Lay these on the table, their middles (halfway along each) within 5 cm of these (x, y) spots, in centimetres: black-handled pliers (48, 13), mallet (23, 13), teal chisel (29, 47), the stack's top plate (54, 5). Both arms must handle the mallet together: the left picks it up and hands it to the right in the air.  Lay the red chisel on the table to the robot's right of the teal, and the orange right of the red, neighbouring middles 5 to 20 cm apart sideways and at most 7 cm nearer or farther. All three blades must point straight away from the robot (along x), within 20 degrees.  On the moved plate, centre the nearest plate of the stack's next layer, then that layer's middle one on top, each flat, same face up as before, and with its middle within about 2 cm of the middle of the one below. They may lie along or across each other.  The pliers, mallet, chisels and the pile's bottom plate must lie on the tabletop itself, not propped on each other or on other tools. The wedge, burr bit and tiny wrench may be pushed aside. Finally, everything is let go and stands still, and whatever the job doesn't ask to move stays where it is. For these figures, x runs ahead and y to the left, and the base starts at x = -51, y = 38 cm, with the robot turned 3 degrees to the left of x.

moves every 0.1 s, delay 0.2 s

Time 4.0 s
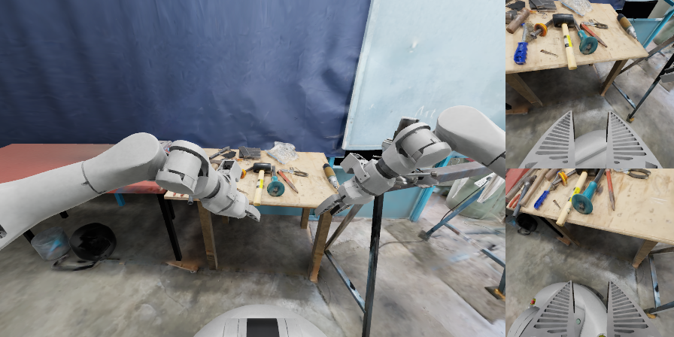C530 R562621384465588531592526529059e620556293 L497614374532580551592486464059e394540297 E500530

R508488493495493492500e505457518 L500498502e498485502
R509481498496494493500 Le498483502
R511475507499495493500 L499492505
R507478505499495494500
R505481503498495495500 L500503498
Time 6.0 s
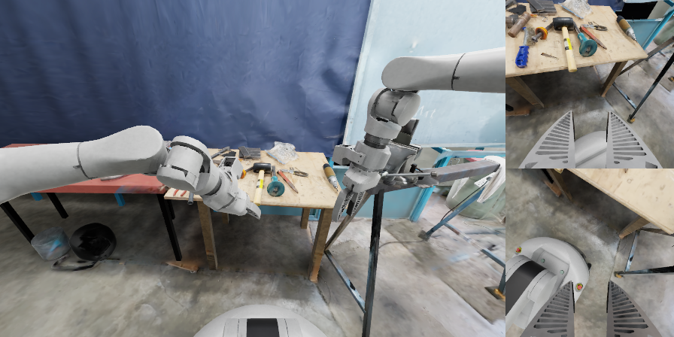C530 R571615371491600500587508548059e612515309 L497613375532580551592486464059e394526299 E500530

R504497496498497497500 L499504498
R502497499499498498500 L499503498
R502498499e496488501 Le500490501
R502500499e497490500 Le500491501
R497496504 L501495503
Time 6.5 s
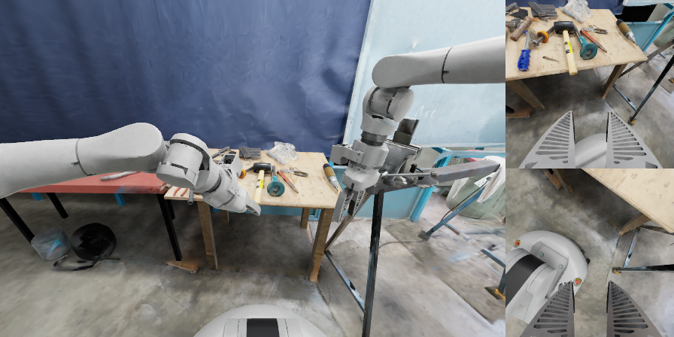C530 R573614369495600496586506551059e609511311 L497614374532580551592486464059e395524299 E500530

R497499501
L500503498
L500503498
hold
hold
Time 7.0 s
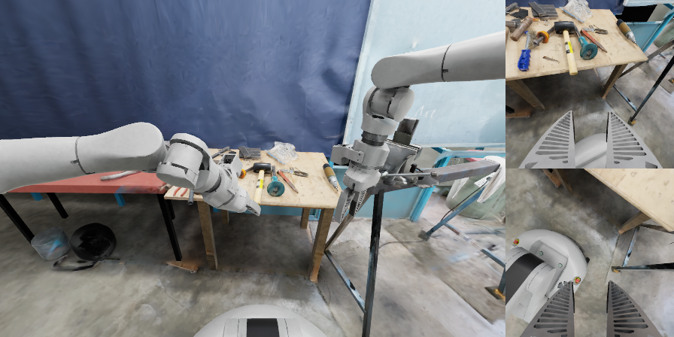C530 R573613370494600497586506551059e609509311 L497613375532580551592486464059e395523300 E500530

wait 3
B505499503
B510497505
B515496507
B519495509
B520494509
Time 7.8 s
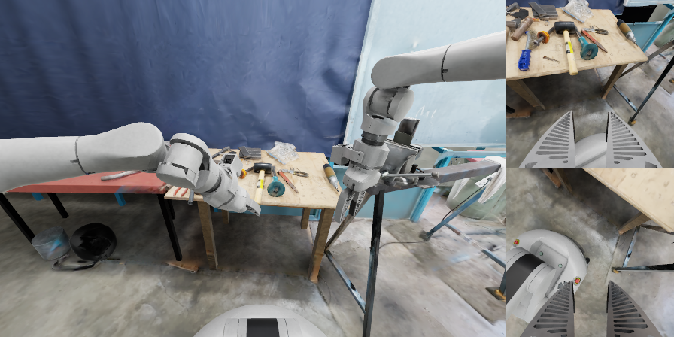C530 R572614372494600497585506552059e609509313 L497613376532580552592486465059e395523301 E500530

B521494509
B521494509
B521493510
B521493510
B521493510
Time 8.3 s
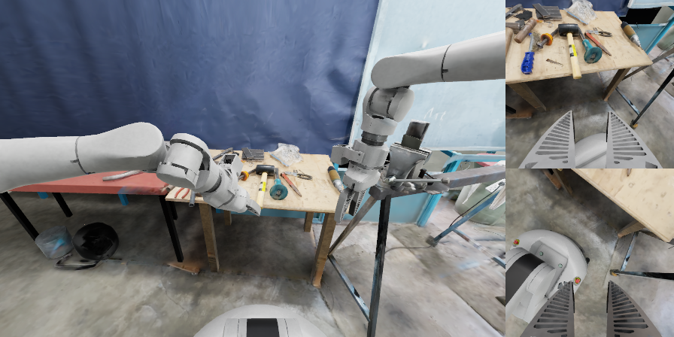C530 R572614368494600497586506551059e608509309 L497613374532580551592486463059e394523299 E500530

B522493510
B522493510
B522493509
B522493509
B521494509
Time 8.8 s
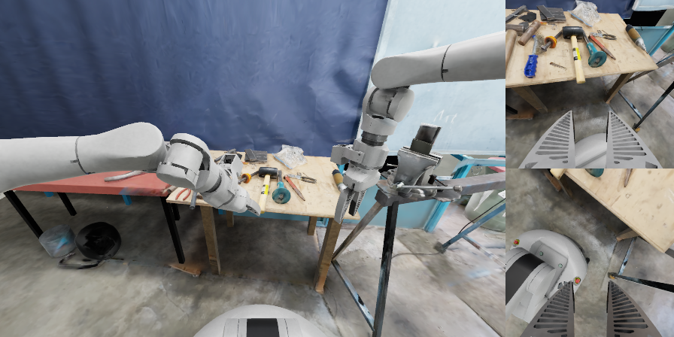C530 R571610374494600497586506550059e607505314 L496609380533580551592486463059e393519306 E500530

B521494510
B521494510
B521493510
B521493510
B521493510
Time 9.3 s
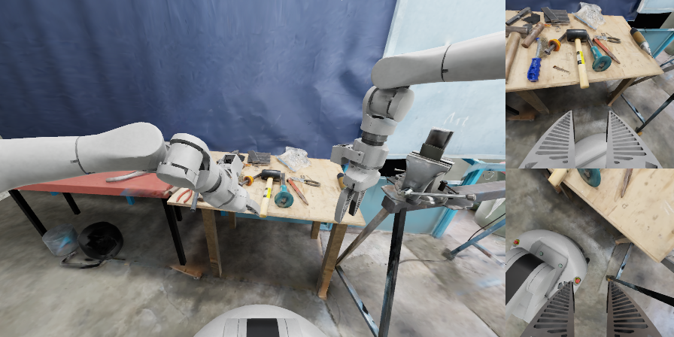C530 R570611374494600497586506551059e606507314 L494611379532580551592486464059e392520304 E500530

B521493509
B521493509
B521493509
B522493509
B522493510
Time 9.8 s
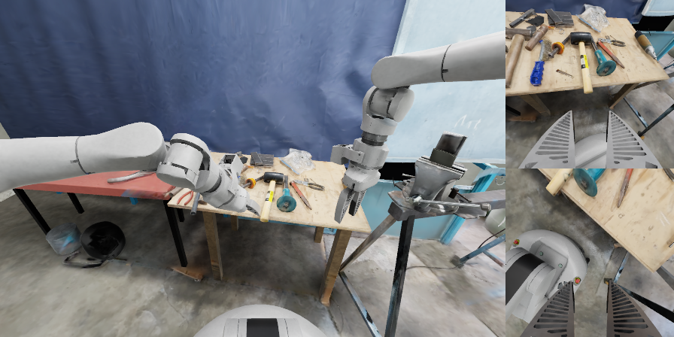C530 R572614371494600497586506551059e608510311 L497614376532580551592486464059e394524301 E500530

B522493510
B521493510
B521493510
B521493509
B521493509
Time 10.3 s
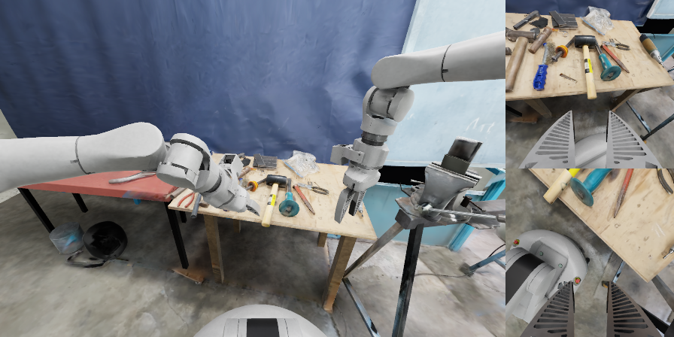C530 R572613373494600497586506551059e609508313 L497612378532580551592486464059e395522302 E500530

B521493509
B521493510
B521493510
B521493510
B521493510
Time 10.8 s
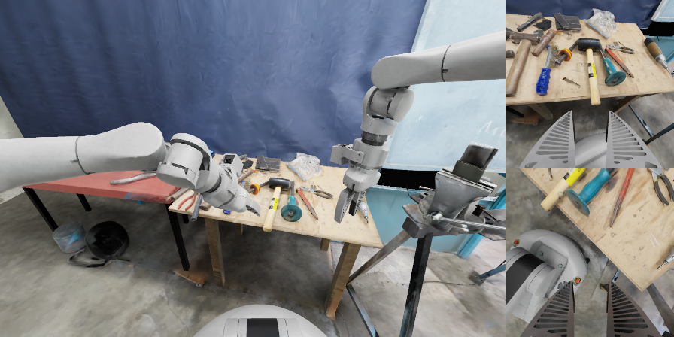C530 R571613371494600497586506551059e608509311 L496613375532580551592486464059e393522300 E500530

B521493509
B521493509
B521493509
B521493510
B521493510
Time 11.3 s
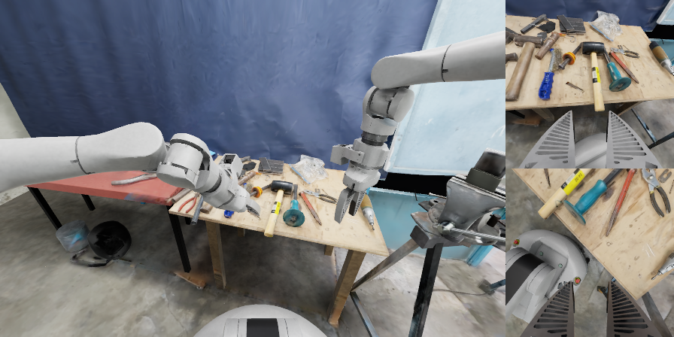C530 R572614372494600497586506551059e608509313 L496614377532580551592486464059e394523302 E500530

B521493510
B521493510
B521493509
B521493509
B522493509
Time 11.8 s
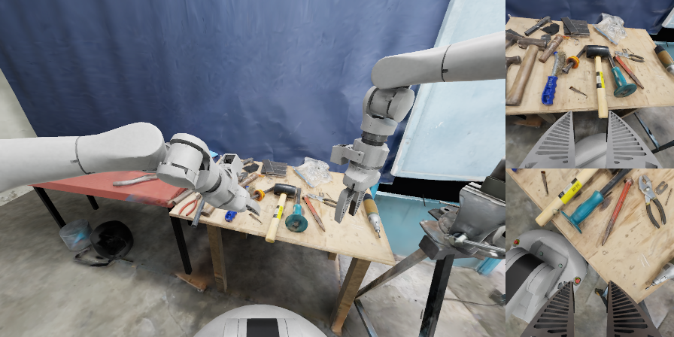C530 R572613370494600497586506551059e609508311 L497613375532580551592486464059e395522300 E500530

B521493510
B521493510
B521493510
B521493510
B521493510
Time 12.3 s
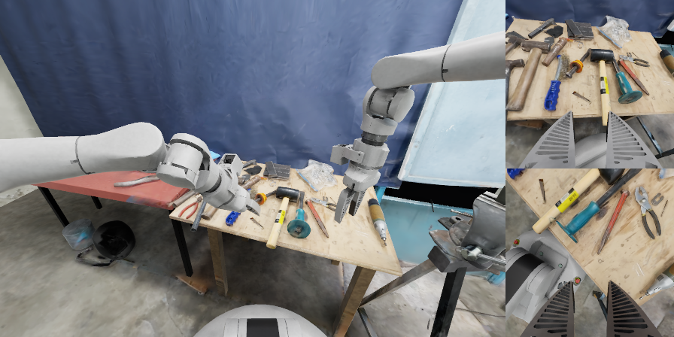C531 R572618370494600497586506551059e608514310 L497618375532580551592486464059e394527300 E500530

B521493509
B521493509
B521493509
B521493510
B521493510
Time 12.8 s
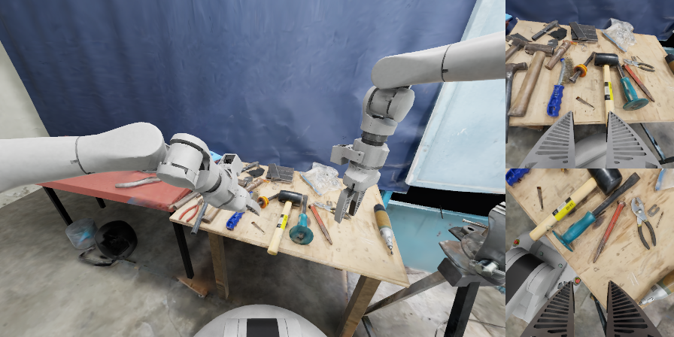C530 R572614372494600497586506551059e608509312 L497613377532580551592486463059e394523303 E500530

B521493510
B521493510
B521493509
B521493509
B521493509
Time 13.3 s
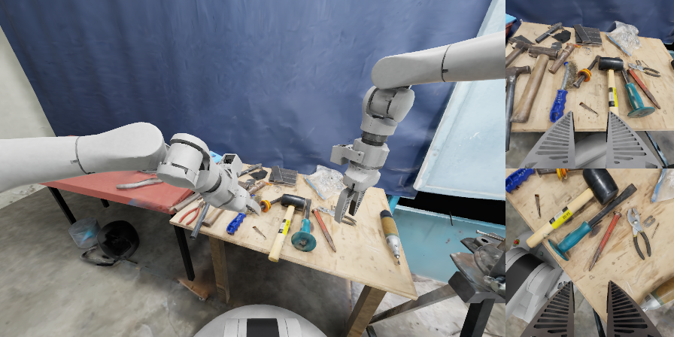C530 R572615371494600497586506551059e608510311 L497615376532580551592486464059e394524301 E500530

B521493510
B521493510
B521493510
B521494510
B521494509
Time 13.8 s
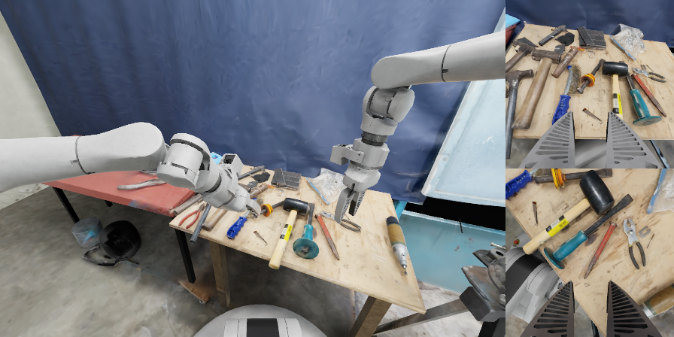C530 R570614370494600497585506552059e607510310 L495614374532580552593486465059e393523298 E500530

B521494509
B522494510
B522494510
B522494510
B522495510
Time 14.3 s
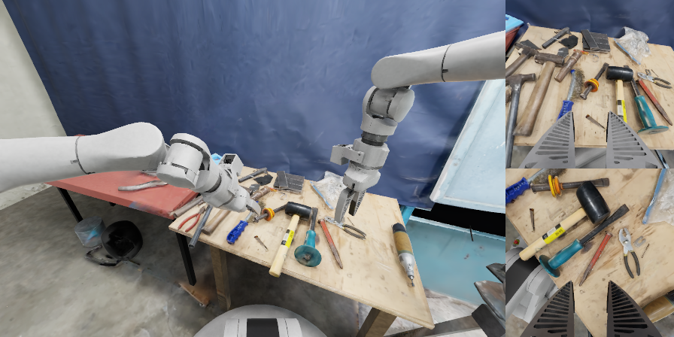C532 R569618372494600497586506551059e605513312 L494617377532580551592486463059e391527303 E500530

B521495509
B521495509
B521495509
B522496510
B522496510
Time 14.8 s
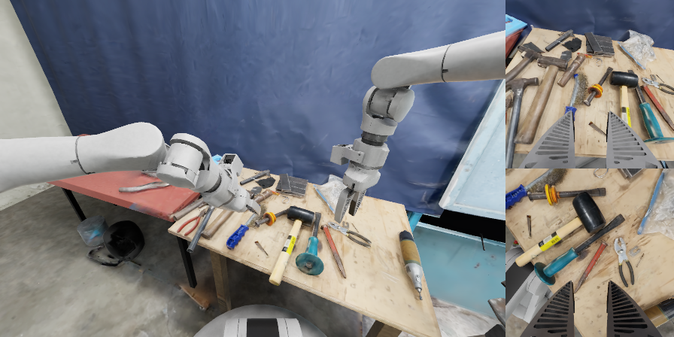C530 R573609371494600497586506551059e609504311 L498608376532580551592486464059e395518301 E500530

B522496510
B522496510
B522496509
B522496509
B522496509
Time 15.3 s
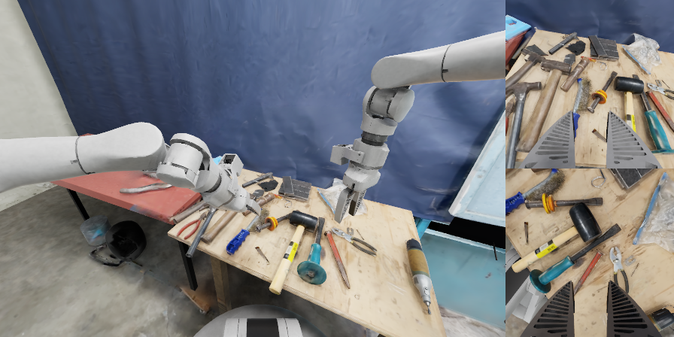C530 R570615371494600497586506551059e606510311 L495614377532580551592486463059e392524302 E500530

B522495510
B522495510
B522495510
B522495510
B522496509
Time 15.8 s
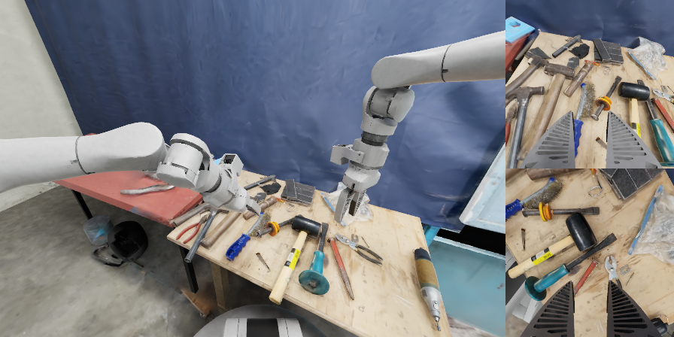C530 R573614370494600497586506551059e609509310 L498614375532580551592486463059e395523301 E500530

B522496510
B522496509
B522496510
B517497507
B512498504
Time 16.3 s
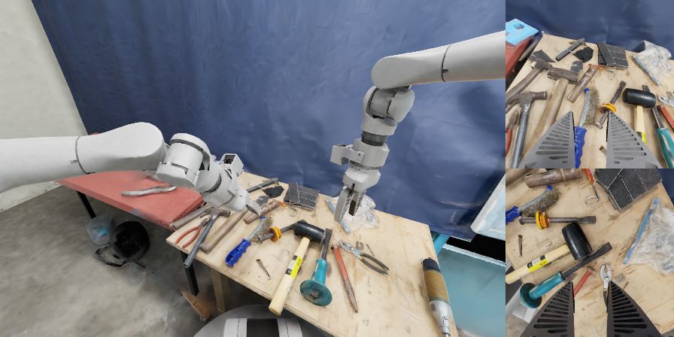C530 R572614369494600497586506550059e608509308 L497613374532580551592486463059e393523300 E500530

B507499502
hold
hold
hold
hold
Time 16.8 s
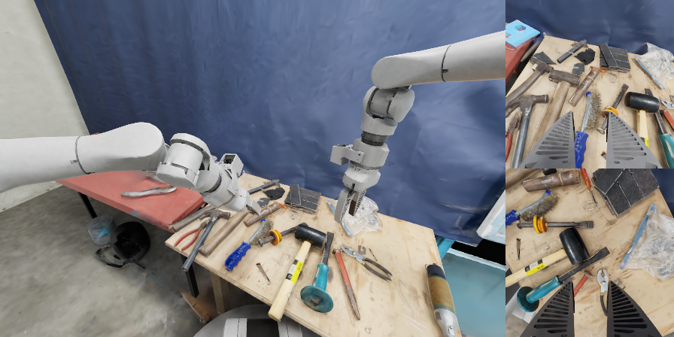C530 R575613369494600498587506549059e610508308 L500613375533580551592486462059e396522302 E495533

E365589
E365588
E411545
E478510
hold
hold
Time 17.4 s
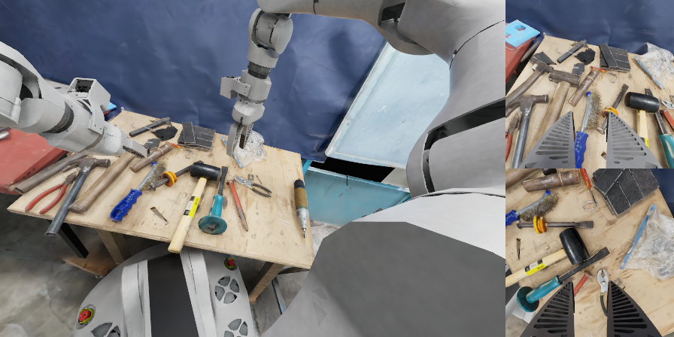C543 R514611384496600495558506581059e572506343 L443610358509580560599486504059e379520248 E473547

R505503500
R510507499501498501500
R513509499502498501500
R512509498502498501500e516490492
R512509501503498501500e515486492
R505503503503497503500
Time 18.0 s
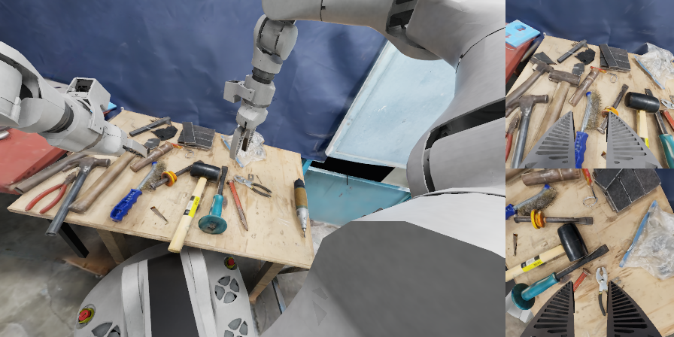C543 R520616382496600497556505583059e577506342 L443610358509580560599486504059e379520248 E473547

R505502502502498502500
R509506499501499501500
R511508500502498501500e513493492
R512509500502498502500e514492491
R507504503503497503500
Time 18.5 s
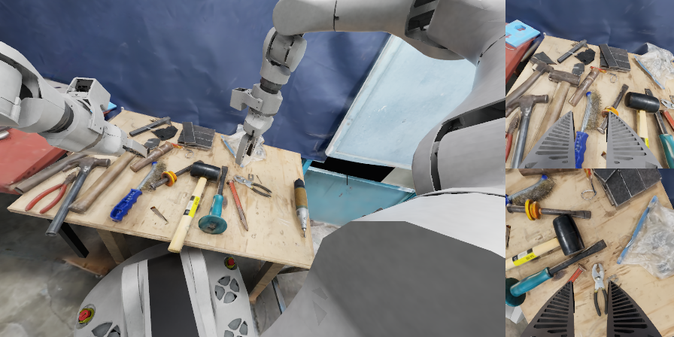C543 R524619382494600499552504585059e583504338 L443610358509580560599486504059e379520248 E473547

R508505501503498502500
R510508498502498501500
R509506501
R508507500502499502500
R509509500502498502500
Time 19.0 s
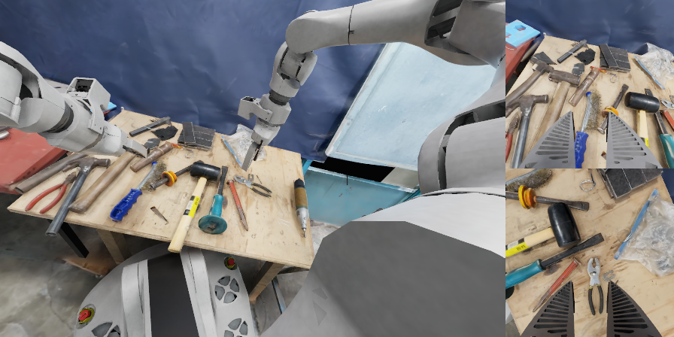C543 R529622382491600503549502587059e590504334 L443610358509580560599486504059e379520248 E473547

R510510499502498502500e513502492
R509510499502498502500e512502492
R506507501503497502500
R506507500502498502500
R506507499501498501500
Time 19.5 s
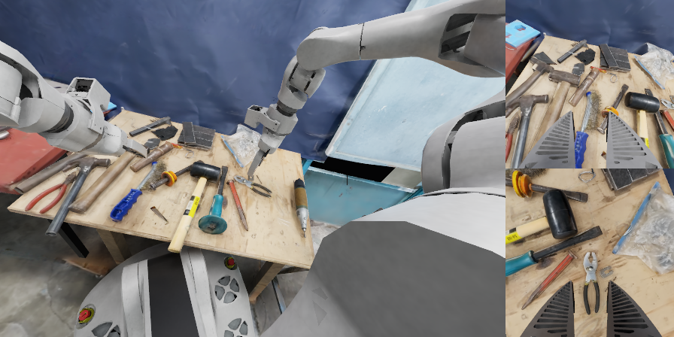C543 R533627382489599506545499589059e595506331 L443610358509580560599486504059e379520248 E473547

R504504500
R501505499
R501508500
R502510500
R503510500
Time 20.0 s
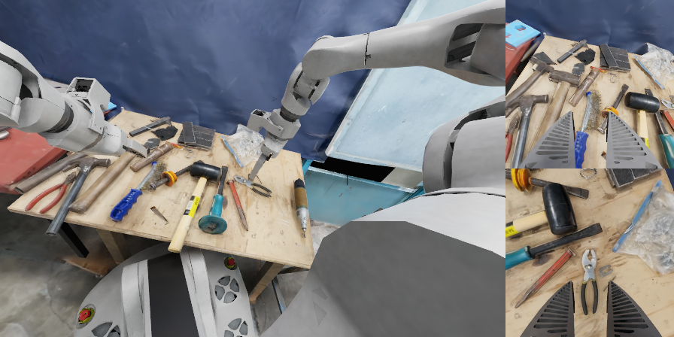C543 R535630381488599507544499590059e598508330 L443610358509580560599486504059e379520248 E473547

R503509501
R503508501
R503507501
R503507501
R503507501
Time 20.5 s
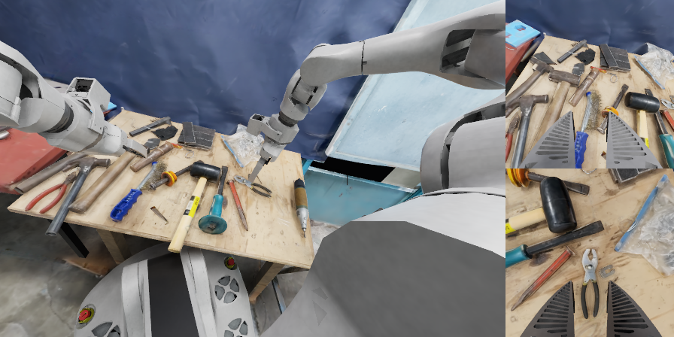C543 R535633381488599507544500590059e598509330 L443610358509580560599486504059e379520248 E473547

R504507501
R504507501
R503507501
R503507501
R503507501
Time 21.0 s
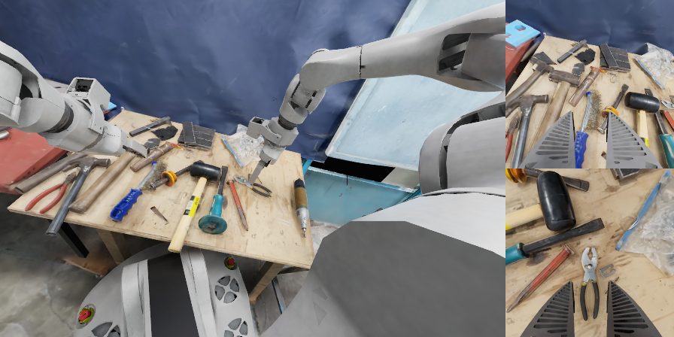C543 R535636381488599507544499590059e598511330 L443610358509580560599486504059e379520248 E473547

R503506501
R503506501e502507499
R503506501e502507499
R502503500
R502501501
